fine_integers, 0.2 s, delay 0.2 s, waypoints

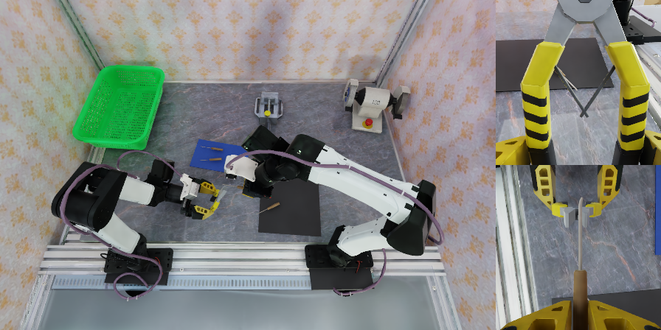R 144 -30 220, 8 47 -88, 98 -18 0, 8. L 161 82 81, -17 -96 -20, -99 17 1, 61. Camera -187 -30 928, 49 0 -87, -2 -100 -1
14443,-2970,22026,-21285,-17681,-5410,766,16118,8199,8094,12236,-14363,9805,6063

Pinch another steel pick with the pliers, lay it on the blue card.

14039,-3194,19308,-21627,-17964,-4251,0,16085,8213,8056,12164,-14345,9822,6002
